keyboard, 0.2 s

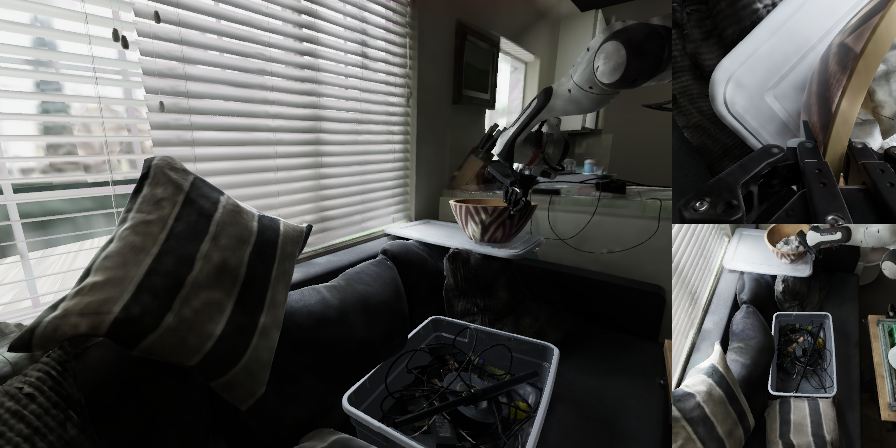R 609 228 1144, -7 93 36, -9 -37 93, 16. Camera 392, -1 21 98, 100 3 0

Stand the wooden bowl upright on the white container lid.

> x16
